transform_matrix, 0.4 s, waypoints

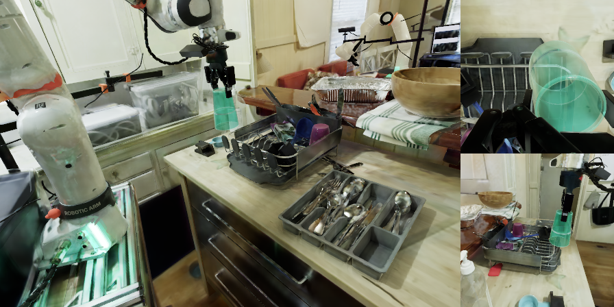R 467 187 292, 4 0 -100, -26 97 -1, 68. Camera 172 -647 495, 30 84 -44, 92 -38 -10
matrix: -0.966 -0.257 0.038 0.467 -0.257 0.966 -0.005 0.187 -0.036 -0.015 -0.999 0.292; gripper: 0.068

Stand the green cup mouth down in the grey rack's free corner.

matrix: -0.958 -0.286 -0.002 0.547 -0.286 0.958 0.005 0.193 0.000 0.005 -1.000 0.285; gripper: 0.028
